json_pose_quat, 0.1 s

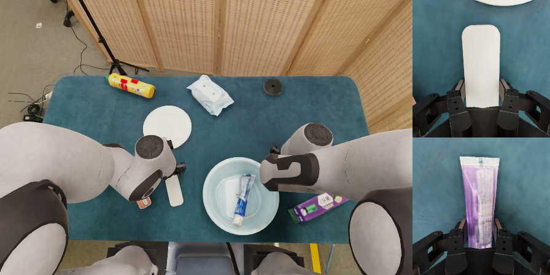R 372 -277 25, 0 0 -100, -72 -69 0, 36. L 321 146 17, -1 0 -100, 32 -95 -1, 48. Camera 148 -10 871, 37 3 -93, 4 -100 -1
{"right": {"position": [0.372, -0.277, 0.025], "rotation": [0.002, 0.919, -0.393, 0.002], "gripper": 0.036}, "left": {"position": [0.321, 0.146, 0.017], "rotation": [0.003, -0.987, -0.160, 0.006], "gripper": 0.048}}

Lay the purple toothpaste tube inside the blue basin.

{"right": {"gripper": 0.000}, "left": {"position": [0.322, 0.144, 0.018], "rotation": [0.001, -0.987, -0.158, 0.003], "gripper": 0.042}}
